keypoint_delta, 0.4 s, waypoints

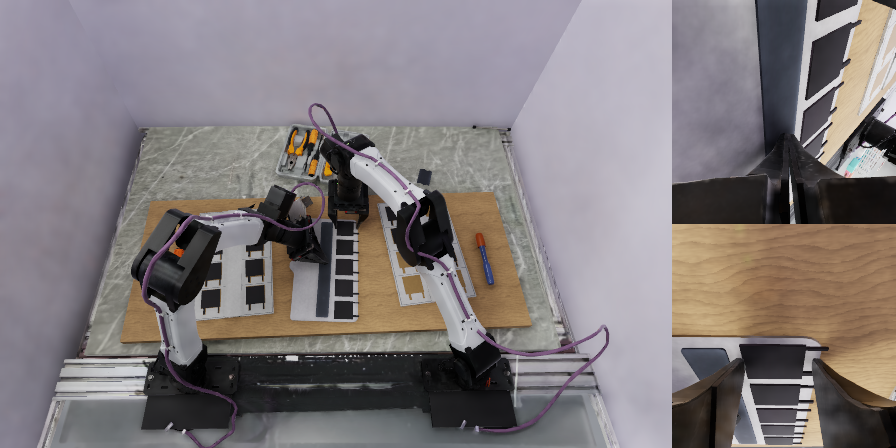R 47 930 547, -1 100 0, 100 1 -2, 51. L -13 932 444, 71 69 9, 69 -72 5, 0. Camera 964, 2 86 50, 100 -2 0

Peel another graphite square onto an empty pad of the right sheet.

R497479497493498509502500509 L498504499495508499494507498
